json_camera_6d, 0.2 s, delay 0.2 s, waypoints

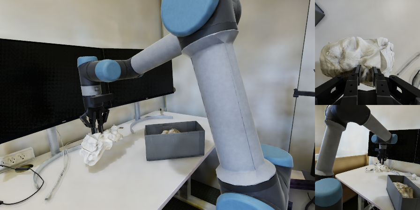R -258 108 733, 6 97 22, -60 21 -77, 20. Camera 441, -5 -97 -23
{"arm": {"position": [-0.258, 0.108, 0.733], "rotation": [0.799, 0.090, -0.595, -0.599, 0.211, -0.772], "gripper": 0.020}}

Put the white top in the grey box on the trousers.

{"arm": {"position": [-0.208, -0.004, 0.716], "rotation": [0.721, 0.126, -0.682, -0.691, 0.198, -0.695], "gripper": 0.000}}
